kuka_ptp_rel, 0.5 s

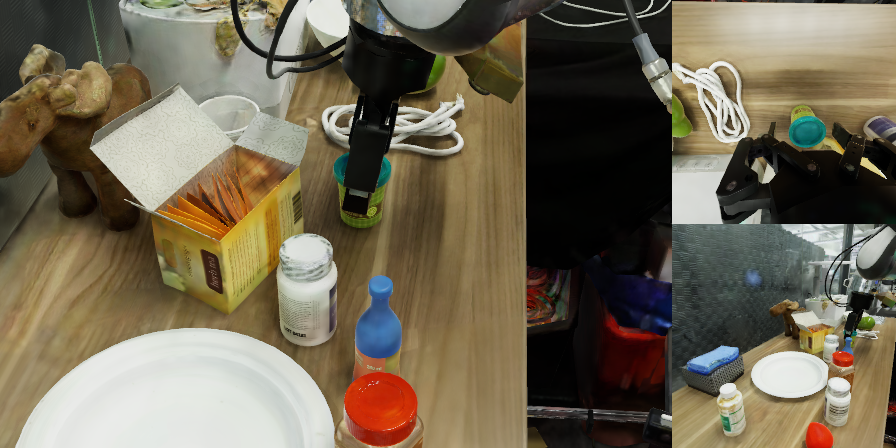R joints -2 5 -15 -135 8 148 -33, 520 -153 39, 15 2 -99, -14 99 0, 83. Camera 354 453 529, 23 -72 -65, -95 -30 0

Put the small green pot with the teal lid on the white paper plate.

PTP_REL {A1 -0.10, A2 -0.06, A3 0.14, A4 -0.05, A5 -0.07, A6 -0.03, A7 0.09}
